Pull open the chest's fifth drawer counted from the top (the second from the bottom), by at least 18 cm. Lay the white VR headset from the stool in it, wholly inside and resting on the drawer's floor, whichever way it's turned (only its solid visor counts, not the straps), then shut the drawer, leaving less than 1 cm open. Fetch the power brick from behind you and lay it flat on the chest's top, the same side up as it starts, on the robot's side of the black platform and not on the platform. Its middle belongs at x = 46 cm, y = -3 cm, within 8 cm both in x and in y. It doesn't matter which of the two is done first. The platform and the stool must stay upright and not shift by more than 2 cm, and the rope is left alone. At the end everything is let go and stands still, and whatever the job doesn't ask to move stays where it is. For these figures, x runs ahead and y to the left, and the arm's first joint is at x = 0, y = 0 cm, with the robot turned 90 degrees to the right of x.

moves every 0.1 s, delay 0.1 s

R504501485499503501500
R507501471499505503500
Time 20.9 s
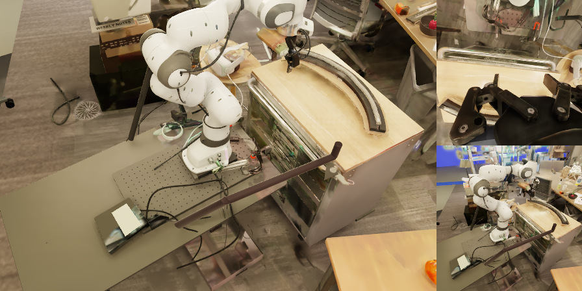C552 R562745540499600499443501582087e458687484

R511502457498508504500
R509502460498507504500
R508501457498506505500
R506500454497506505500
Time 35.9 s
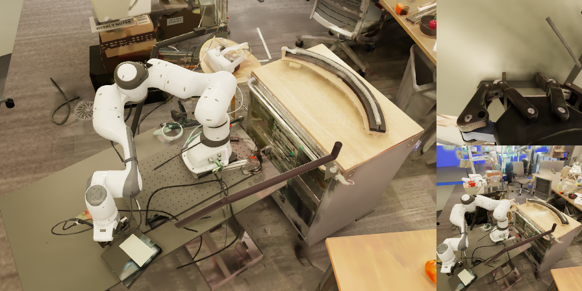C552 R399851407497600498570504571062e418744518

R507499467502503497500e499503464
R504499479502503497500
R498481492502504498500
R494463501502504498500
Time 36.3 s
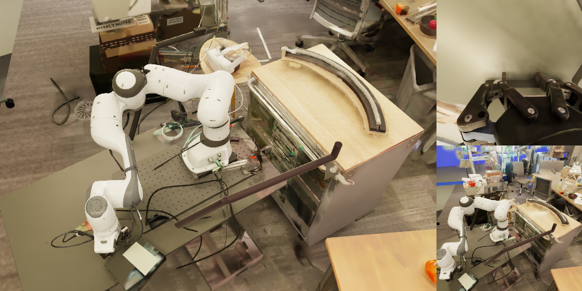C552 R401851397498600498569503572062e417744510

R496451501505500498508
R500444500508494499508
R509457496512487500507
R515472490514482501500
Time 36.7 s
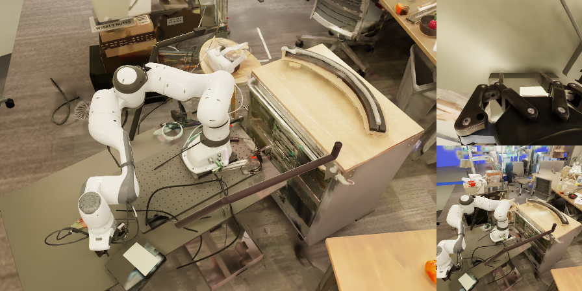C552 R401840396500600500568501574071e417741509

R519485485516479501500
R521490481517478501500
R520491479517477501500
R517490480517477501500
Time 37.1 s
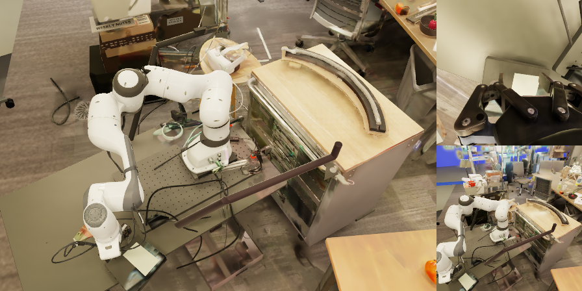C552 R408836392497599511550492586072e419738499

R515490481517478501500
R514489482517478501500
R514488482517478501506
R515487481516478501506
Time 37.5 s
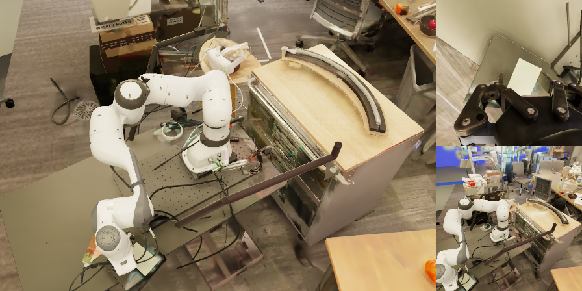C552 R415836386492597523528480594073e422738484

R515487480516478501505
R515486480516478502500
R515486480516478502500
R515485479516478502500
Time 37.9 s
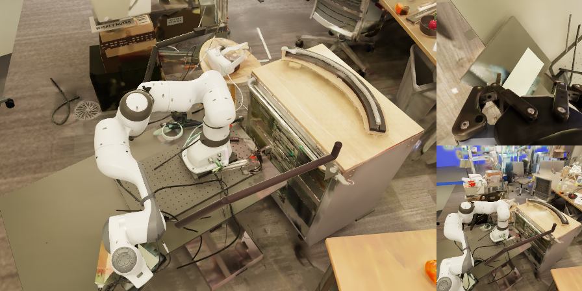C552 R422836380485593533504467594080e427739471

R514484479516478503508
R513484478516478503508
R512483477516478503506
R512483476515478503500
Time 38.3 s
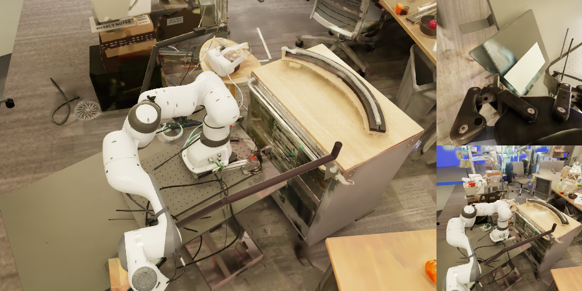C552 R429836375476588541482455587088e435739458

R513483476515478503500
R514484476515478503500
R508485482511485503500
R508486483510487503500
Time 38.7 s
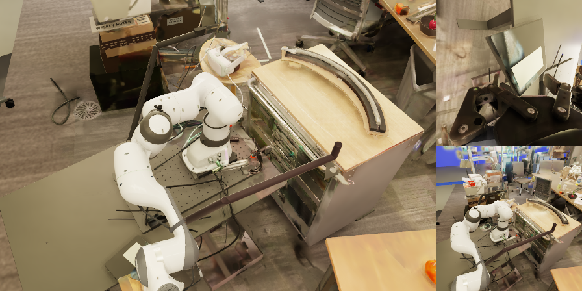C552 R434834368465582545463444574088e444740448

R506486485510488502500
R506487485510488502500
R504488488507492502500
R505489489506493502500
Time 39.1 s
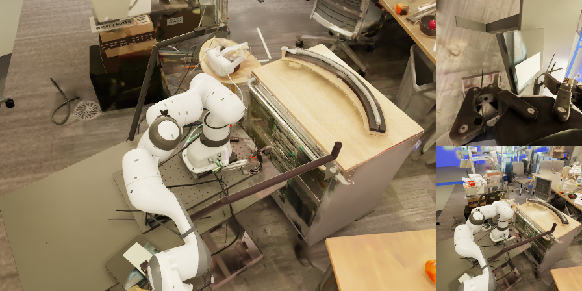C552 R437833365457578546454438563088e450741443

R505489490506494501500
R504489491506494501500
R505489490506495501500
R506490490506495502500
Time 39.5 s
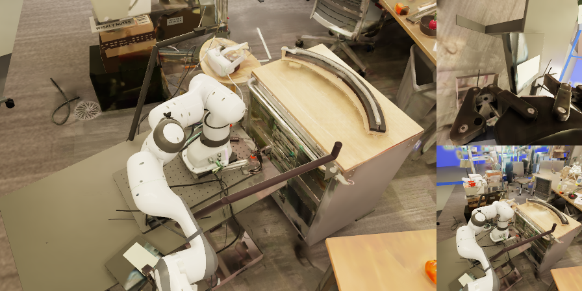C552 R439833362453576545449435556088e453742441

R506490490506495502500
R504490492505497502500
R502490494504499502500
R500490496
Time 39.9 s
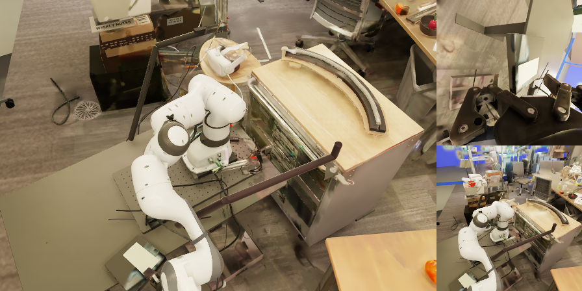C552 R441833360450574545446433550088e456742439

R499490497
R499490497
R499490497
R500492497
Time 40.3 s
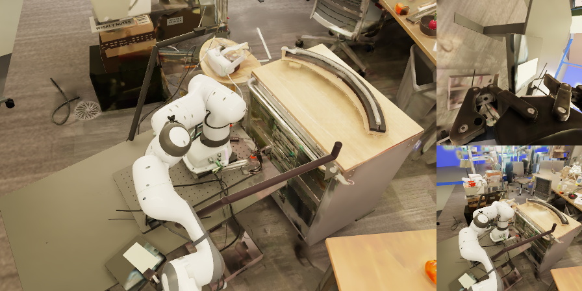C552 R440832360449573546446432549088e457743438

R501495497
R501498499
hold
hold
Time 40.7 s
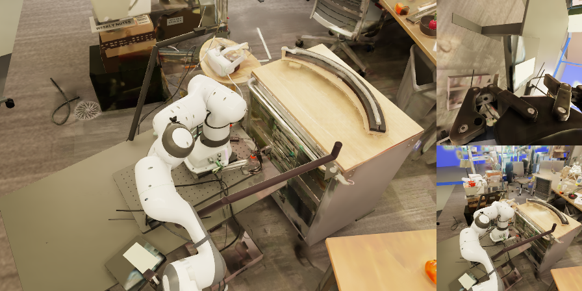C552 R441830359449572547447431549088e459743437

hold
hold
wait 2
R494509510503498503500
R488519520506496507500
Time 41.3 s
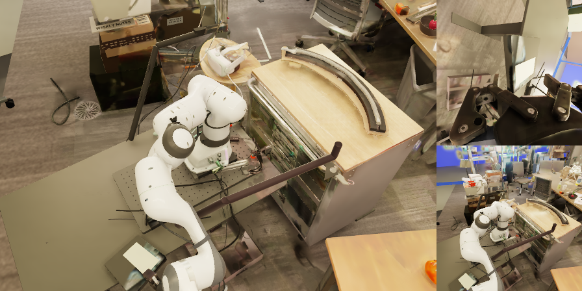C552 R440830360449572547448430549088e459743437

R486522523507496509500
R484527526508494511500
R483528528509493513500
R485523524507494512500
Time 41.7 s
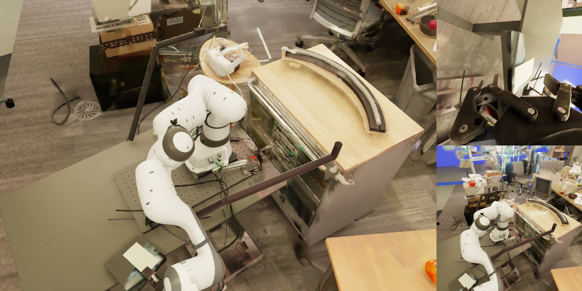C552 R436837366443564551451424542088e459746437

R483523525507494512500
R480523525506495512500
R477521524503496509500
R477520523501497507500
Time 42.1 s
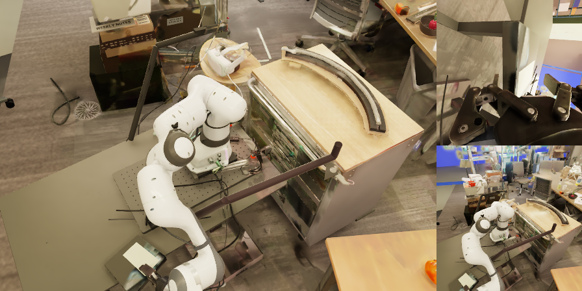C552 R431845374435554554456416532088e458749437

R477518521499498504500
R477517519497499503500
R483513512496499502500
R491510507496499501500
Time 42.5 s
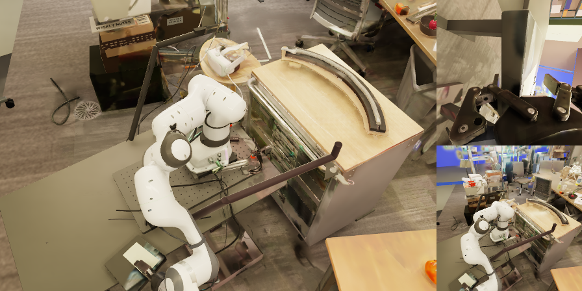C552 R424849380433549555460413528088e455751438

R499506501496498501460
R505504497496498501460
R507502496496498501460
R507499496496499501460
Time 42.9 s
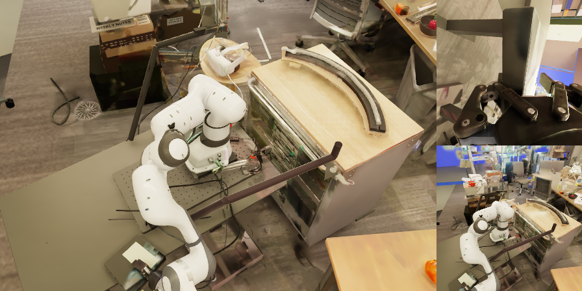C552 R423851381433550555459413528071e454751439

R506496496496499502460
R505493496496499501460
R503489498496499500460
R502485499496499499460
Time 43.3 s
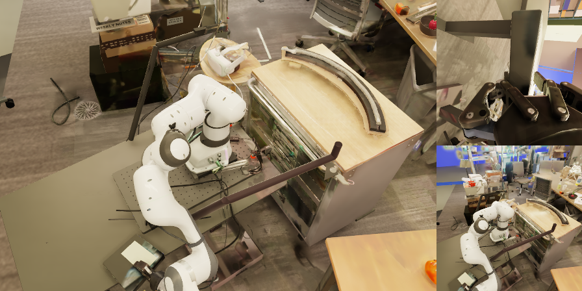C552 R423848380432548555461413528054e455750439

R500478501497499499460
R498473504497499499460
R496467507497499498460
R494462510497499498460
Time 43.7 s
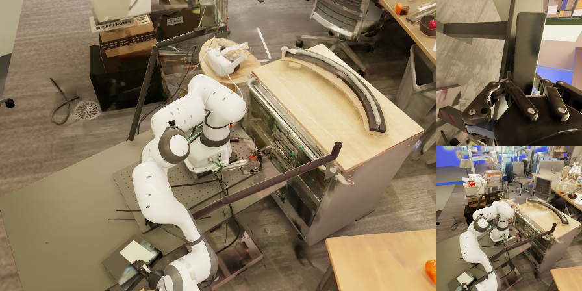C552 R423842379431548554462412529043e454747440

R496451510498499497460
R499442508498498497464
R508434497494500493468
R513425487490502491468
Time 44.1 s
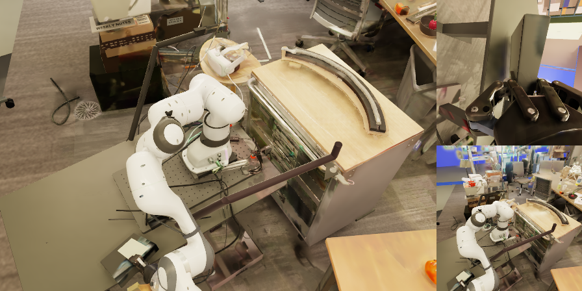C552 R421831380434551554460414532033e450739443

R529424483486503490468
R542427483484503490490
R555436486483503492490
R562444489482503494490
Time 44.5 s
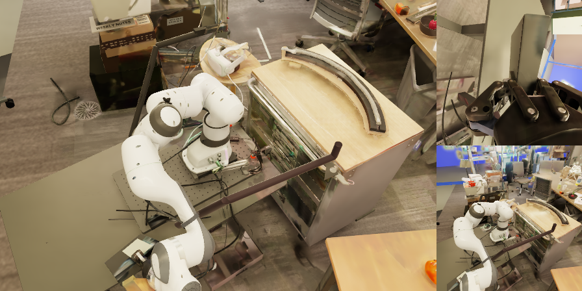C552 R430812373444566549451425545033e449728447

R558456494484504496490
R551463498485504497490
R544468500487504498490
R530476502489503499490
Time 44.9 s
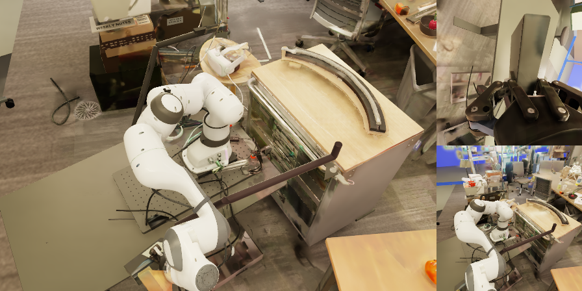C552 R448800368451577541447436556033e451721449

R529476503489504499490
R531474503489504499490
R537471502488505498490
R530473503490504499490
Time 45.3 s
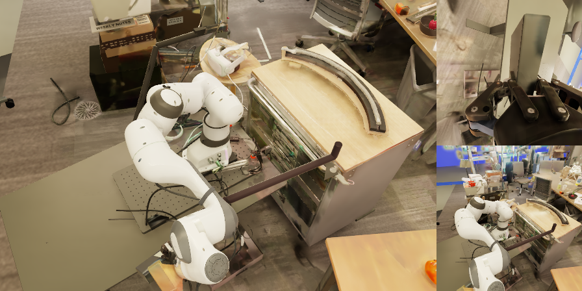C552 R458795366456582535446444563033e451719451

R532471503489504499490
R534471503489504499490e504474514
R538469503488504498490e504474515
R530473504490504500490
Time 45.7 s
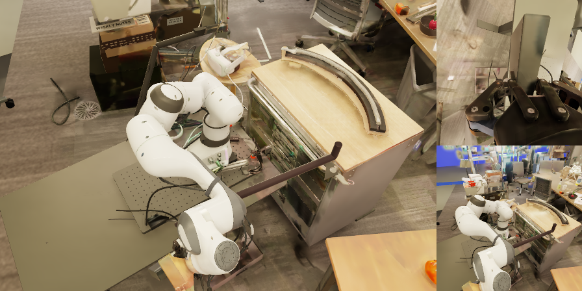C552 R469789365461587530446452569033e452716452

R539467504488505499490
R549462504486506498490
R559455507484506496490
R564450510483506496490
